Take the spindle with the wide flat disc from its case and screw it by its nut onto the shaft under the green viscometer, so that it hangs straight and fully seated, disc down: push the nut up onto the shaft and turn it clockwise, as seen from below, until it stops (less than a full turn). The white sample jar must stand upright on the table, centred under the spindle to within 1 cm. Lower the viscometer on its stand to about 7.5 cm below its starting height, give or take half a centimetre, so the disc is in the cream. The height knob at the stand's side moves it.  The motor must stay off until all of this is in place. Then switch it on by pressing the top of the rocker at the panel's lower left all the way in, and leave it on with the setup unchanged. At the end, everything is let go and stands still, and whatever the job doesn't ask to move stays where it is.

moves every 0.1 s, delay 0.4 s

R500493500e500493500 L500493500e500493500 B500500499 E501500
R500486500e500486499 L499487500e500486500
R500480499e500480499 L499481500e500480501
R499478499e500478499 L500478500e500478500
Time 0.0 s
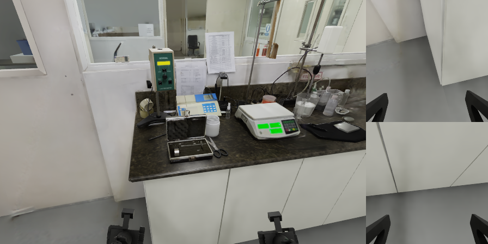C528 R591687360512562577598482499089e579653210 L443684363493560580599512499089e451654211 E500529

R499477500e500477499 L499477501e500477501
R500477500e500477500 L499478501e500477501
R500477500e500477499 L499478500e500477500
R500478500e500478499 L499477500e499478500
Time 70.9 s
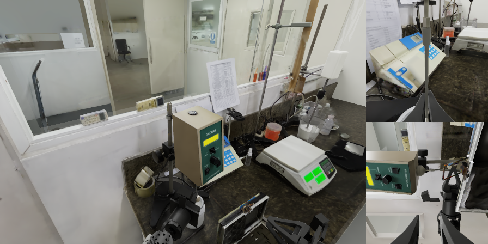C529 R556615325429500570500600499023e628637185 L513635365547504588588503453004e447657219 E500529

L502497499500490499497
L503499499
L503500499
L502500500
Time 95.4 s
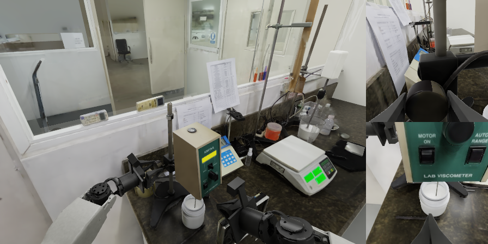C529 R526620338444546568577500563000e640627240 L478621384578498563562518424046e405636246 E500529

L498501501526499522500
L499502501525499522500
L498502501525499521500
L498503501526499522500
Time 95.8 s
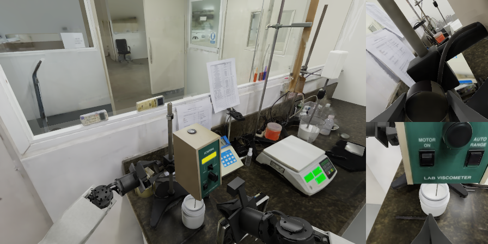C529 R526620338444546568577500563000e640627240 L479621383578499562549563440046e401632247 E500529

L498503501526499522500
L498503501526499522500
L498503501526499522500
L497503501526499522500
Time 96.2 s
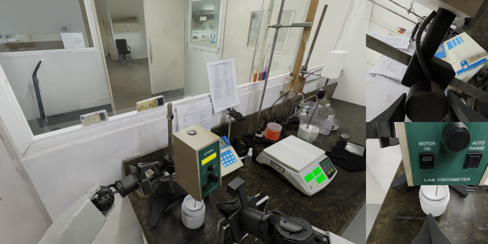C529 R526620338444546568577500563000e640627240 L479623382578499562525592470046e399631247 E500529

L497503502525498521500
L497501502515498512500
L496499503504499504500
L497499502500499500523
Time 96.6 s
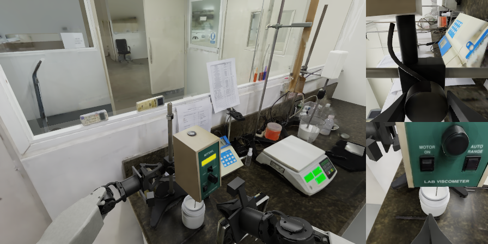C529 R526620338444546568577500563000e640627240 L480624382578500562494600508046e397629247 E500529

L497499502500499500523
L498500502500499501515
L499499501
L498499501
